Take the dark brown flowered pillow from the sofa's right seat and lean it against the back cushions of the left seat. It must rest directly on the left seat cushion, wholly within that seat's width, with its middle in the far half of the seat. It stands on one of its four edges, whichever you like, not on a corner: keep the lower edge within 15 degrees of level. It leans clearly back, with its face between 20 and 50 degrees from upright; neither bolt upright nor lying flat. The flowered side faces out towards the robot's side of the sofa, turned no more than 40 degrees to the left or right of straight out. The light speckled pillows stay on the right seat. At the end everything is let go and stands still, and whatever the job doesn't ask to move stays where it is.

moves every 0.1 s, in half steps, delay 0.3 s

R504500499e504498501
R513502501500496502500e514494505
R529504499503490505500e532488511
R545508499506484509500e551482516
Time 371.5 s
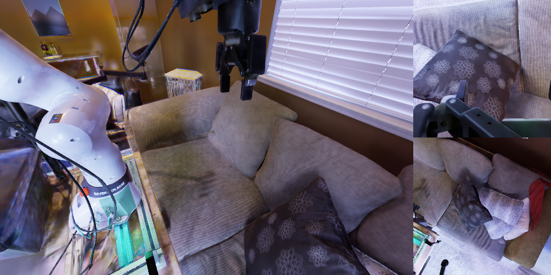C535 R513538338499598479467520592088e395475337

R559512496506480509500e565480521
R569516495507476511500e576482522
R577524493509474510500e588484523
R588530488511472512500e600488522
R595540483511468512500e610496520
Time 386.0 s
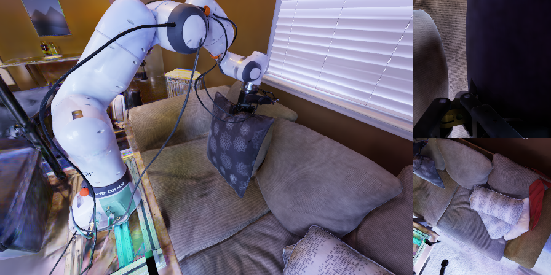C535 R542624457477597490411475462067e477508390

R489518563
R492516551
R493522547
R495522547
R497532544
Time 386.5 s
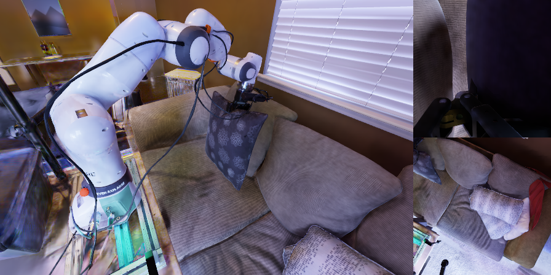C535 R540628472477597489412475460067e478519397

R498542533
R516538515501500498490
R528532514504500493490
R536534522509500485490
R535534524508500484490
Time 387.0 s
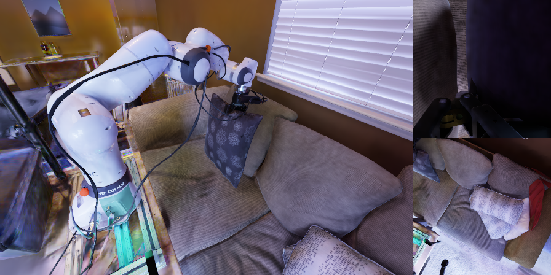C535 R539635481477597489412474460067e478532403

R528532522507500486490
R516528516505500488460
R517528518505500488460
R517528518506500490460
R516530516506500490490
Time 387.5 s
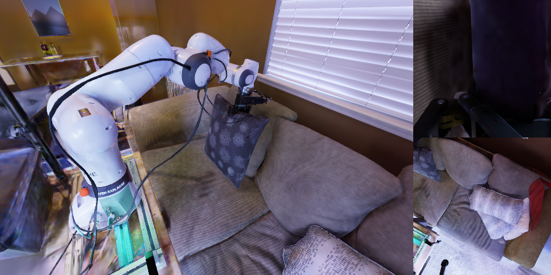C535 R547637484484598492410483459070e479536403

R516530515506500490490
R516530515504500491490
R515528517504502491490
R516528516506502490490
R510526516506500492490
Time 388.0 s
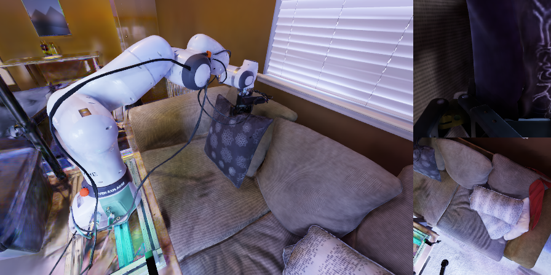C535 R550638485490599495410489459071e479537404

R505526511505500495460
R500524508501500498460
R498524507501500498460
R498524507
R498522507
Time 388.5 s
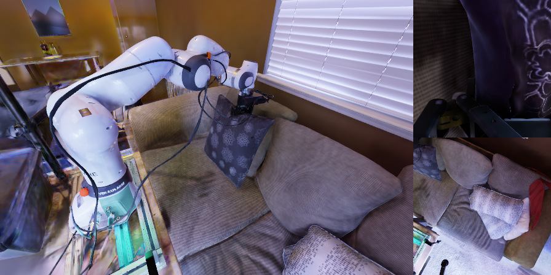C535 R553639487493600497409493459073e479538404

R498522507
R498522507
R498522507
R498522507
R498522507
R498522507
R498522507
R509526512504500493515
R521530517507500488515
R532534523508500484515
R527534516506500484509
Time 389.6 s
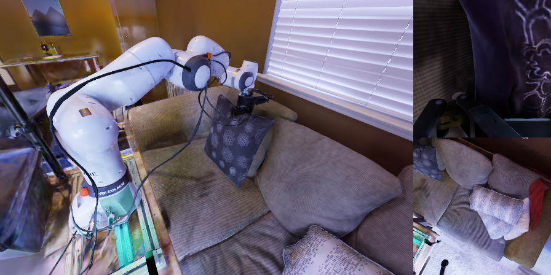C535 R553639487493600497409493459073e479538404

R522522513505500486500
R524516515505500488500
R524518513505500488500
R528520514505500486500
R517516510504500491500
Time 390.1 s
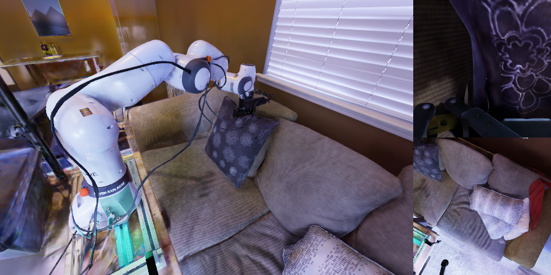C535 R560643491506600503409506459088e479541405

R508512508
R501478506
R497448503
R492424500
R486430493
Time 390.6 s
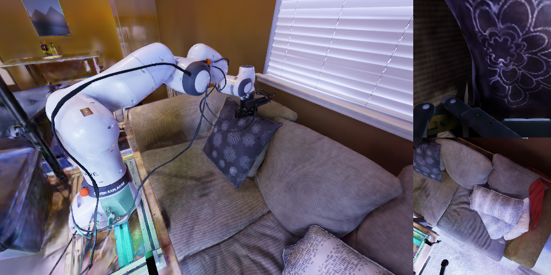C535 R564644492512599505409513459088e478543405

R481440490
R477440489
R459436477497500505500
R449438469496500509500
R441440463497500511500
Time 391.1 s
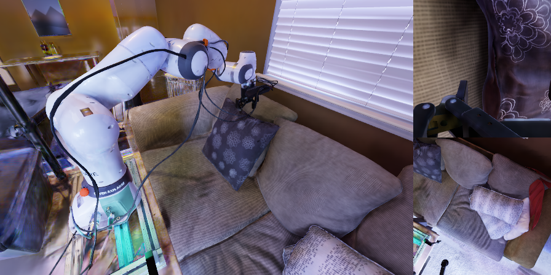C535 R563625492513599506410514460088e476527403

R441438461496498509500
R438440460496498509500
R438440460496500509500
R440440459497500511500
R440438459497500511500
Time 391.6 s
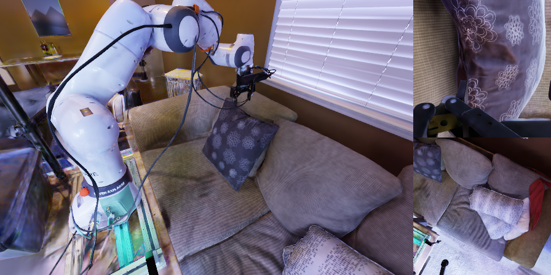C535 R551606484506600502409507459088e469507396

R462468479500500506500
R486498493
R501520504
R501514504
hold
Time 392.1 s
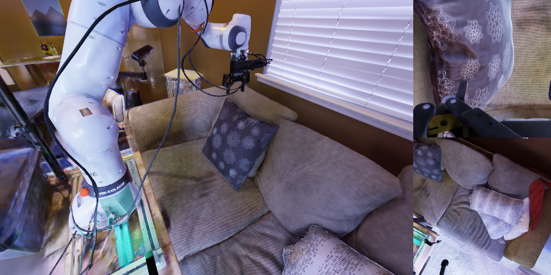C535 R539591476500600500409500459088e462493388

R496504501
R498506500
hold
hold
hold
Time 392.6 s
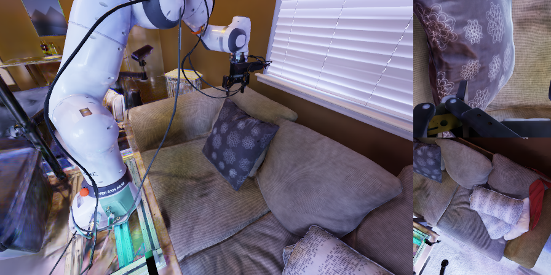C535 R539593476500600500409500459088e462494389

hold
hold
hold
hold
hold
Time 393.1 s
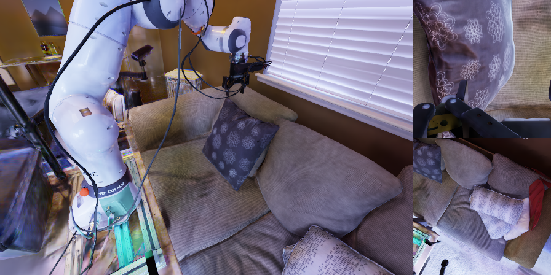C535 R539593476500600500409500459088e462494389

hold
hold
hold
hold
hold
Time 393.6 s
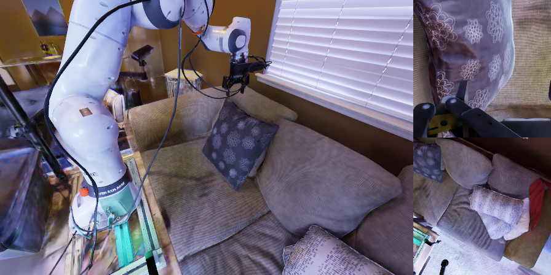C535 R539593476500600500409500459088e462494389

hold
hold
hold
hold
hold
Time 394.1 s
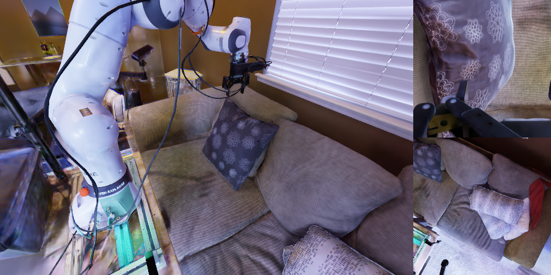C535 R539593476500600500409500459088e462494389

done
